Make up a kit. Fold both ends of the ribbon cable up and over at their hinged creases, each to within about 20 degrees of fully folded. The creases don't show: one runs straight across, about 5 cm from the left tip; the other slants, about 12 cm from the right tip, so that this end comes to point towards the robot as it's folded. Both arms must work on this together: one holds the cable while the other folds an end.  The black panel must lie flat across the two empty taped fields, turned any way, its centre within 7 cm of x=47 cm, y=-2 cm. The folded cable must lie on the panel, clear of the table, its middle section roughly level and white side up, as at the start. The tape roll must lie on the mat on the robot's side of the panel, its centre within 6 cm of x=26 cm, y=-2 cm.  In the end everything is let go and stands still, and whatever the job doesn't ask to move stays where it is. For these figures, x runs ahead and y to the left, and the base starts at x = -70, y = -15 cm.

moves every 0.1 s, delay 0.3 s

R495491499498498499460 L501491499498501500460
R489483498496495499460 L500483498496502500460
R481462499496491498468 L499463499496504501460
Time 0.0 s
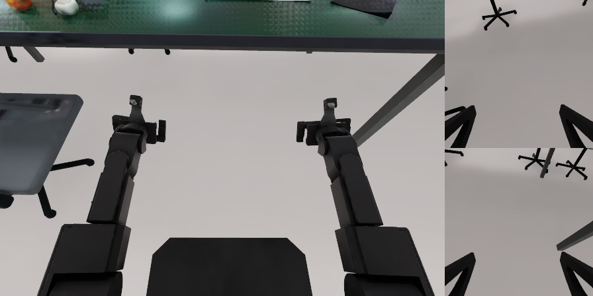C560 R581631354511554584599485497100e584606236 L442630355491555583598517499099e435605238

R474449498494488497488 L496452497494505502460
R470436503496486497500 L496440501495506502460
R470432505497486498500 L498436503496506502468
R471435503497486497500 L496438502496505502487
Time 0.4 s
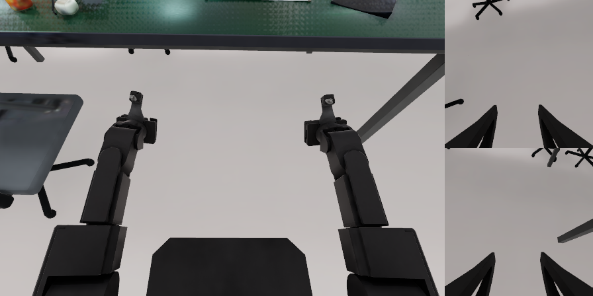C560 R576625350505567574598483508052e586605239 L444624351496567574598515491031e432604240

R471438500496486497500 L496440500495505502500
R470440500495486497500 L494441500495504502500
R471439501496487497500 L494441501495504502500
R471440500496487497500 L495442500495505502500e424437537
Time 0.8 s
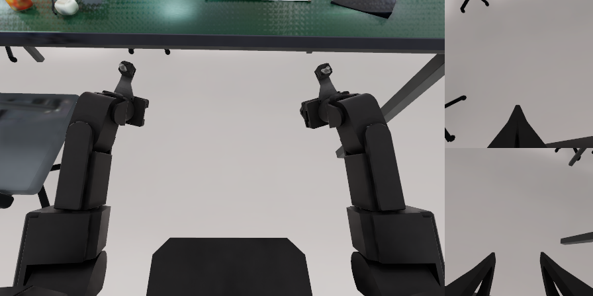C560 R564604349493576564594484529052e591601251 L446604349503577564597514478000e424599249

R470443498495486497500e603389576 L496443500495505502500e392398540
R487448495493484486500e591368575 L481448494492506514500
R482445495493485489500e545378564 L494447496493507508500
R471446495495485493500 L507450496493508503500
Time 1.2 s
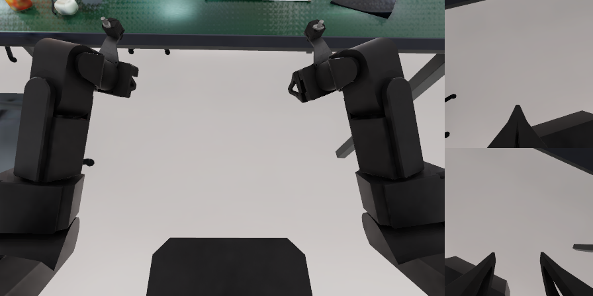C560 R551585348480581555589492544052e598588268 L449585348513583555596504471000e412586262

R469452492492485495500 L500451495492506504500e478411519
R473455494491486495500e492418530 L492448497493505505500e483412511
R477448501494488494500 L492448499494504504500
R478449502494490495500 L494452500493503503500
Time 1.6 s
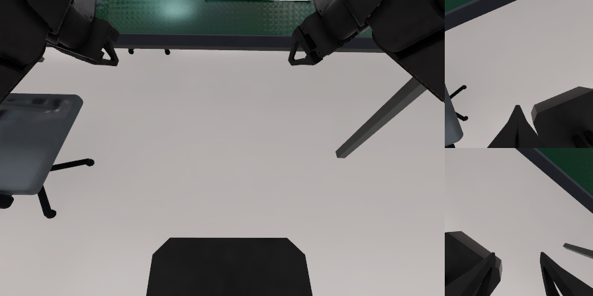C560 R540562344477591535575494566052e619539294 L449564344514592538591504458000e387542275

R473455499492489496500 L494452500492503503500e503427499
R481466502494492496500e480443507 L491461502495501503500e504441496
R489473505497496497500e485457503 L489471505498499502500
R496489504498498498500 L493490501497499500500
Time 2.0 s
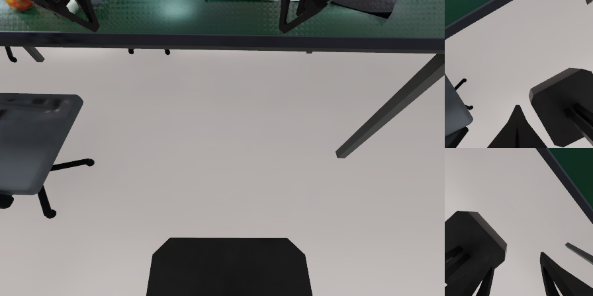C560 R532545342477595521564499577052e614515301 L450547342515596525587500450000e385516278

R498498503 L494498503e500492498
R499502501 L496498502
R499501500 L496496502
L496497502
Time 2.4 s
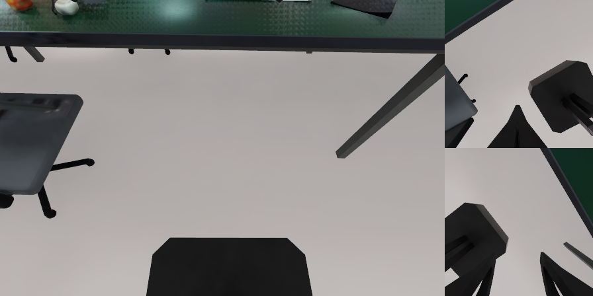C560 R528535343479596515559500581052e609500303 L449538342514597520586499448000e386501278

L496497502
L497497502
L497498501
L498499500
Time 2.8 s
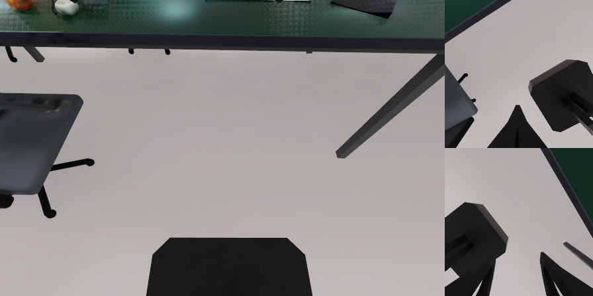C560 R528536343479597515559500581052e609500303 L448538342513597520586499448000e386500277

hold
hold
hold
hold
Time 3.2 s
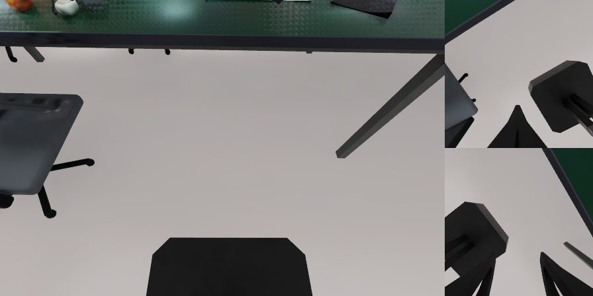C560 R527536343479597515558500581052e609500303 L448537343513597521586499449000e386500277

B505499501
B510499501
B515499500
B519498500
B520498500
B521497500
B521497500
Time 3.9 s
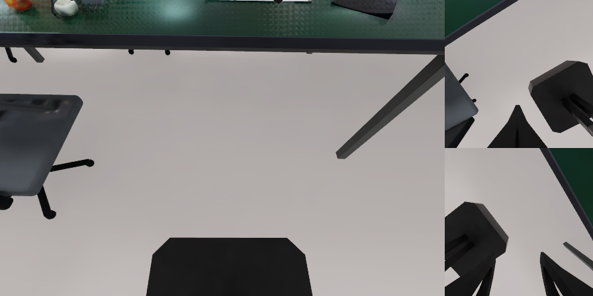C560 R527536343479597515558500581052e609500304 L448537343513597521586499449000e386500278

B521497500
B521497500
B520497500
B520498500
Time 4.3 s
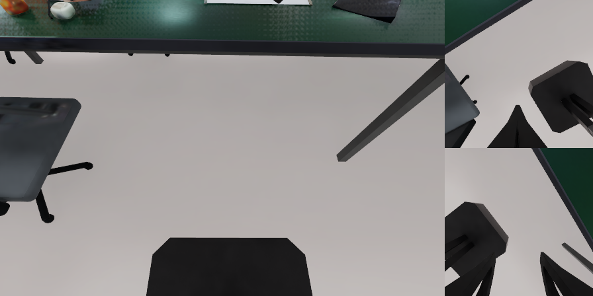C561 R524537339479597515558500581052e605502299 L444539338513597521586499450000e382502272

B520498500
B520498500
B521498500
B521497500
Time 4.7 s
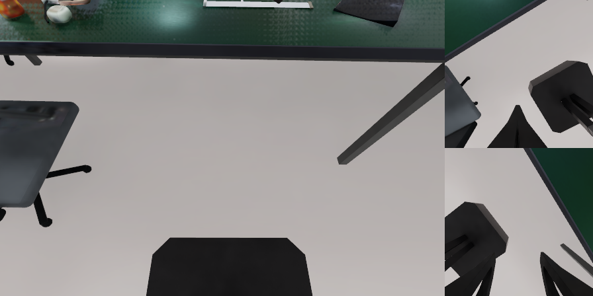C560 R524540337479597515559500581052e606504296 L445541337513597521586499449000e382504271

B521497500
B521497500
B521497500
B521497500
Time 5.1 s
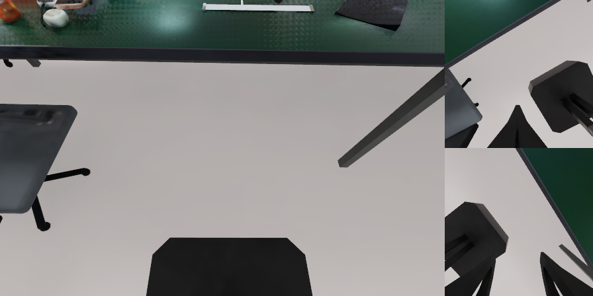C560 R523538337479597515558500582052e604502298 L443539336513597521586499450000e381502270

B520498500
B520498500
B520498500
B521497500
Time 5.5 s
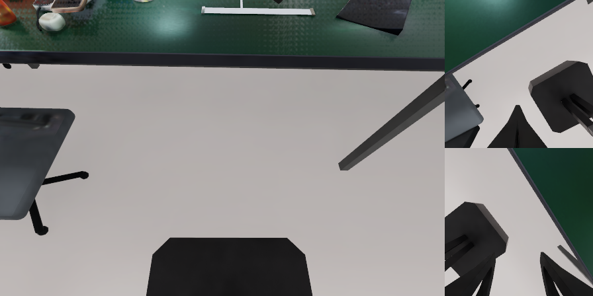C561 R523538340479597515558500582052e604502301 L443539339513597521586499450000e381502273

B521497500
B521497500
B521497500
B520497500
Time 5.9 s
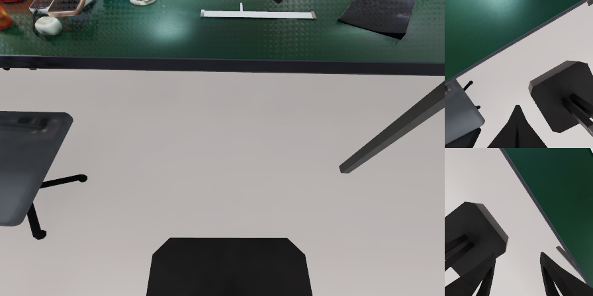C560 R522539336479597515558500582052e604503297 L442540335513597521587499450000e381503269

B520498500
B520498500
B521498500
B521497500
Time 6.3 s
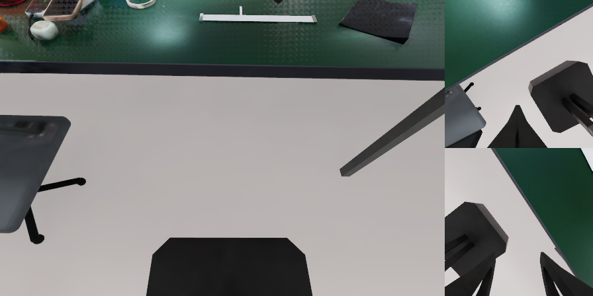C560 R522541339479597515558500581052e604505299 L442542339513597521586499449000e380505273

B521497500
B521497500
B521497500
B520498500
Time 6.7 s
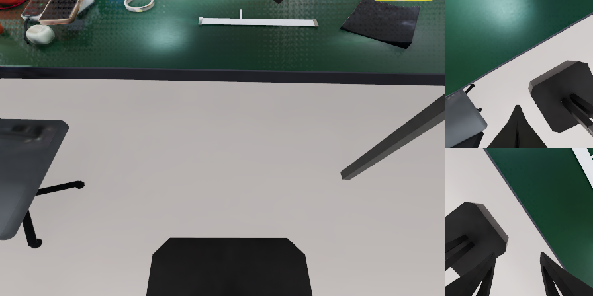C560 R522538339479597515558500582052e604502299 L443539338513597521586499450000e381502272

B520498500
B520498500
B521497500
B521497500
